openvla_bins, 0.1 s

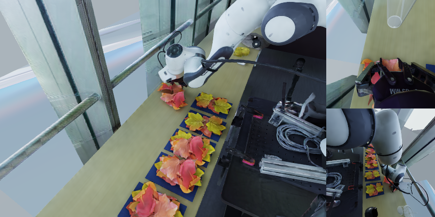R 86 -135 1126, 12 32 94, 94 27 -21, 56. Camera 682, 0 -73 -68

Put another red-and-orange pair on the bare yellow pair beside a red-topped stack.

128 122 123 128 128 128 109
